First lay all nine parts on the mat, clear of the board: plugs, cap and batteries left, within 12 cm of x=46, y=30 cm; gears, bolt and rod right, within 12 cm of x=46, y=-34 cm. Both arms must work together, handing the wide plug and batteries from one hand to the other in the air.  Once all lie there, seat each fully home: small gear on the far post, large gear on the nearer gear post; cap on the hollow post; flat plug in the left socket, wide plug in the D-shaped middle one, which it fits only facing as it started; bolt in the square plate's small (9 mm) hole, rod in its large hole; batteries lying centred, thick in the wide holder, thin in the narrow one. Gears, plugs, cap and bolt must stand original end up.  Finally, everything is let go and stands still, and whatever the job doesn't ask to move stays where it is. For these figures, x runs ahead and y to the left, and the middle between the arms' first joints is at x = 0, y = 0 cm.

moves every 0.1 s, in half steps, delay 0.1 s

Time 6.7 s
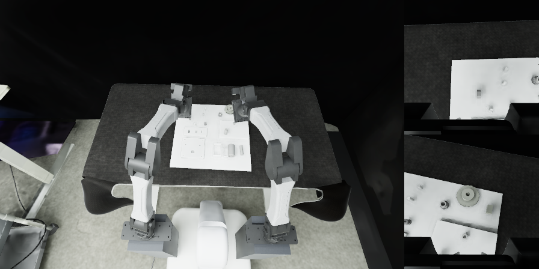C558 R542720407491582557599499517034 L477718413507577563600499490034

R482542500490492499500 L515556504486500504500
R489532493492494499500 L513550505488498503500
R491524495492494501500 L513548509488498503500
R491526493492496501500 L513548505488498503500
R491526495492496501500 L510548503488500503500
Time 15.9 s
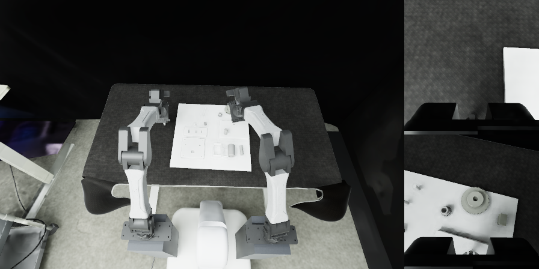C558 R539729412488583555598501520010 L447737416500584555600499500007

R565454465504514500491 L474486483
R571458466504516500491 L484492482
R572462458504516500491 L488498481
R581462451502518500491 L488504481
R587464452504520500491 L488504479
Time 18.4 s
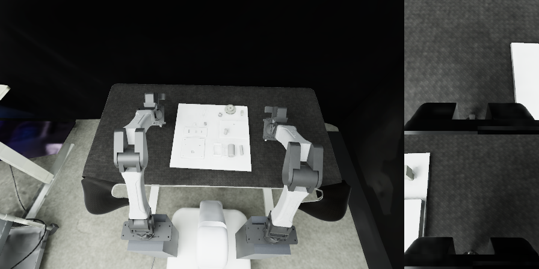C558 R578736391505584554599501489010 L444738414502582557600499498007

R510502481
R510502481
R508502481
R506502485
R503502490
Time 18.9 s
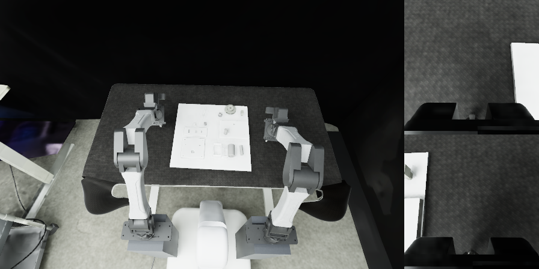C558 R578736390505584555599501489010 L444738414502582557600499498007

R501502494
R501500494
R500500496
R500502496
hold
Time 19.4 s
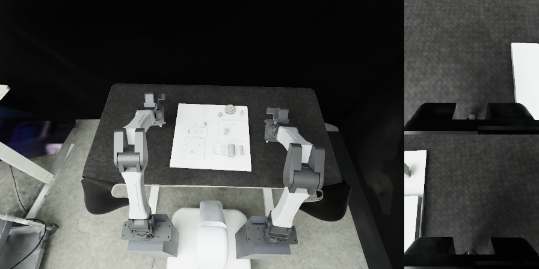C558 R579736389505584554599501489010 L444738413502582557600499499007

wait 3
R500500500500500500526 L500500500500500500526
R500498500500500500526 L500498500500500500526
R500498502500500500523 L500498502500500500522
R502488516 L504484518508502499500
R502484520508500499500 L504482522510502497500
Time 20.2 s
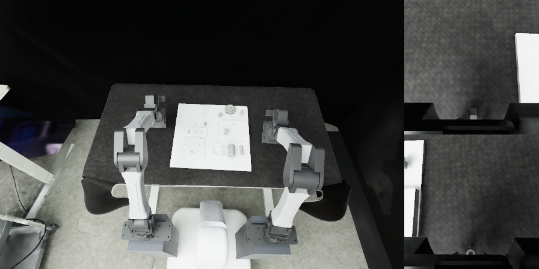C558 R579738386505586551599501489037 L443740411500584554600500499033

R502484520508500499500 L504482520508502497500
R502480520508500499500 L504478516506502497500
R502474518508500499500 L504474514506500499500
R502470518508500499500 L504470514
R502466518508500499500 L503468510
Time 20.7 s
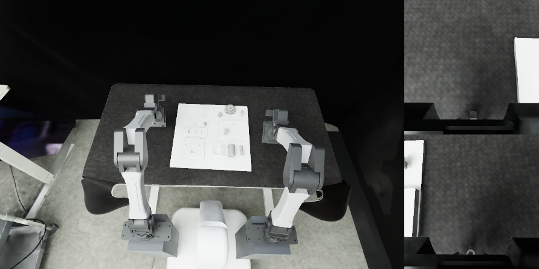C558 R579738386505586551599501489036 L443739412500583555600500499033

R502454520508500499500 L503452510
R503442524510500499500 L503440510
R500428534516500498500 L519432510506504497500
R494422541518498498500 L536426512510508497500
R483424548522498498500 L564430511510514499500
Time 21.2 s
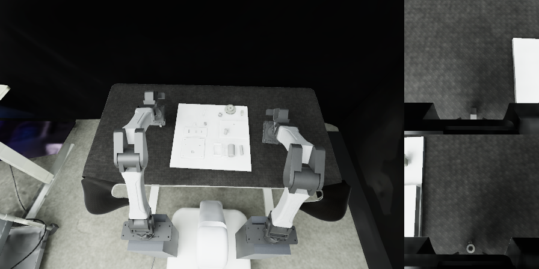C558 R579736385505587548599501489036 L443736411500585553600500499033

R474432555526496497500 L585432509510518499500
R473442549524498497500 L585438509510518499500
R462448558528496497500 L587446505510518497500
R455448565532498499500 L587450505508518497500
R449452568534498500500 L593452502508518497500
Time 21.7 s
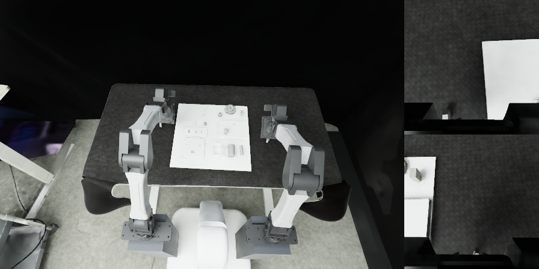C558 R576730391506582557600499491036 L456731411506585552599500489033

R463462546524498501500 L573456506510514499500
R460474543522498502500 L575466502506514497500
R453482549524498501500 L578472500504514498500
R440490557526498501500 L591472502504516498500
R449506534514498502500 L575482502504514498500
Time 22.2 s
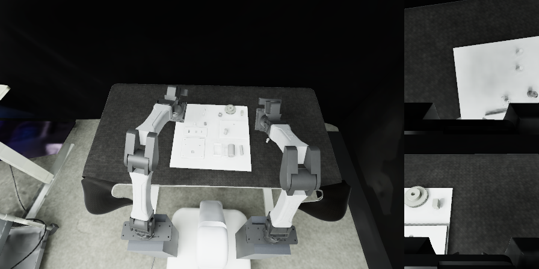C558 R569724403506569572600499493036 L471727411512584553598500478033

R453524531510498503500 L576500498500514498500
R454530537514498502500 L578516494496514500500
R448528544516498500500 L584520495496516500500
R453528527510498501500 L572520494496512500500
R458526525508498501500 L566518493496512500500
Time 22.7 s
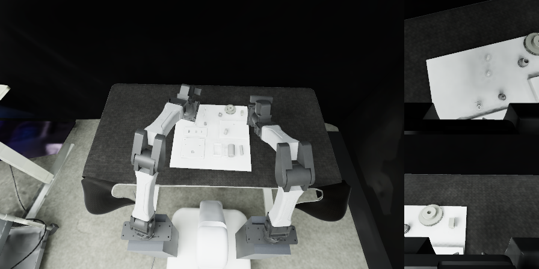C558 R560724412504558582600499496036 L485725410518583553595500468033

R464522524508500503500 L554518496496510500500
R466520524508500501500 L548518499496508500500
R466520522506498501500 L546518495496508500500
R468518520506498501500 L544518493496508500500
R472514517506498503500 L538516494496508500500
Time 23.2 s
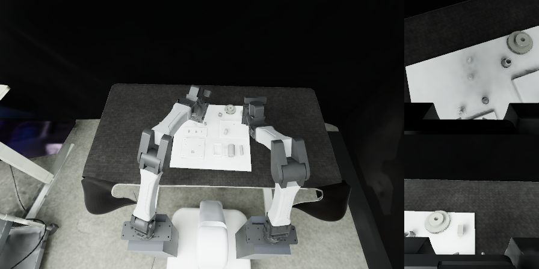C558 R556726416503552585600499497036 L494727410521583551593500462033

R474512517504498504500 L534516496496506500500
R473512515504498504500 L532516497496506500500
R474514517 L532516495496506498500
R472510517506498501500 L534516494496506498500
R474506517 L530514495498506500500
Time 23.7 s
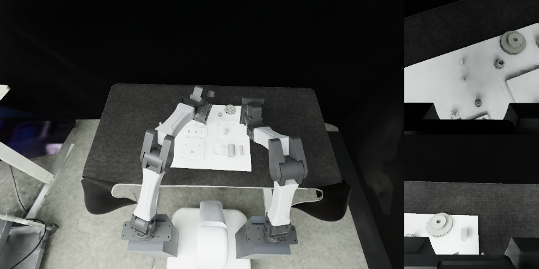C558 R554727418503549587600499497036 L498727410522584550592500460033

R477504513 L524514495
R481506510 L519514494
R483506510 L516514496
R483506510 L516514496
R483506510 L516514496
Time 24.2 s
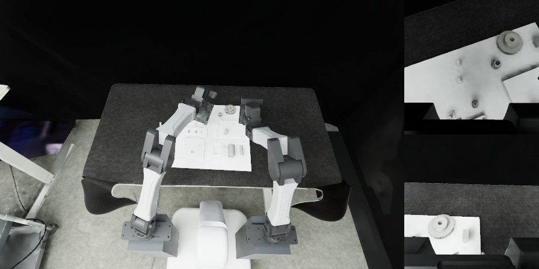C558 R553727419503548588600499497036 L499728409522584550591500459033

R485504508 L514512496
R489494509 L510506499
R495488511 L504498502
R497488508 L502496504
R498492504
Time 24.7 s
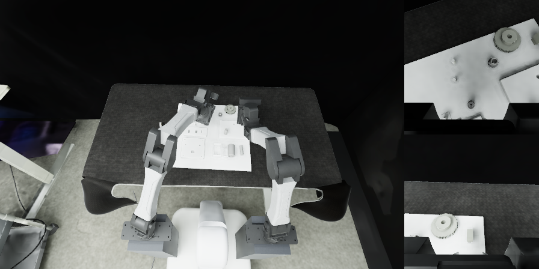C558 R551728419502548588600499498036 L501729409523584549591500458033

hold
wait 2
R504506516 L503512510
R505514530 L506522519
R506520536 L508530521
R505526532 L506530517
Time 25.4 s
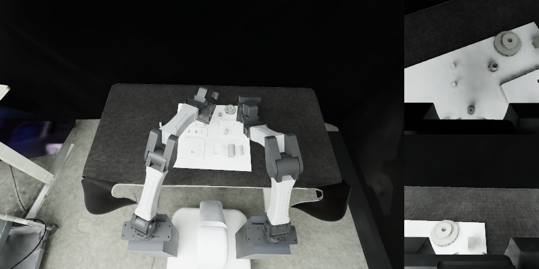C558 R550728423502546589600500498036 L502731411523584550591500458033

R506520517 L503518512
R505520511 L503512510
R507522509 L503510510
R507520507 L503508508
R508522503 L501512506
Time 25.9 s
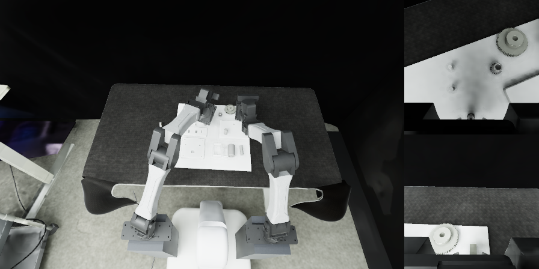C558 R550731427502547588600500498036 L503736413522584549591500458033

R509518505 L501514506
R509516505 L501514506
R509520505 L500512502
R509520505 L498510500
R511520505 L498504502
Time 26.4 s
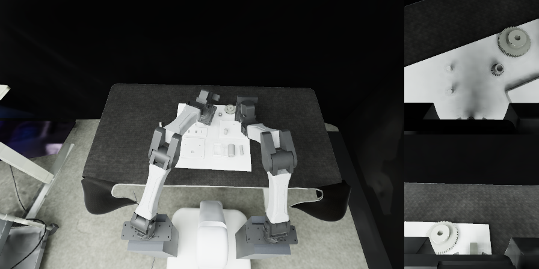C558 R549735428502547588600500498036 L503738414523584549591500458033

R511514505 L498504502
R510508503
R510502503
R510500503
R510500503
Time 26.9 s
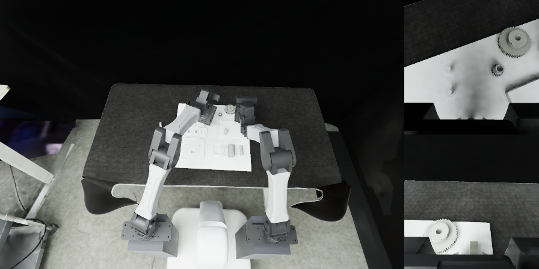C558 R549737428502548588600500498036 L503738414523584549591500458033

R510502503
R510502503
R508504501
R502504500
hold
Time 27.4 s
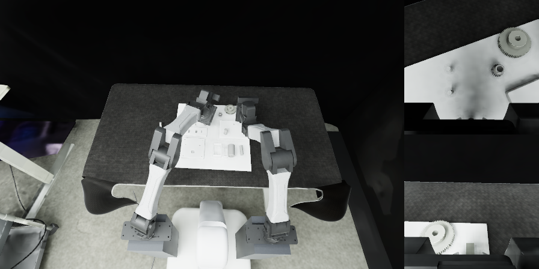C558 R551736429503547588600500497036 L503738414523584549591500458033

hold
hold
hold
R500500498498498502465 L500502498498500500468
R500500500500500502465 L500502498498500500468
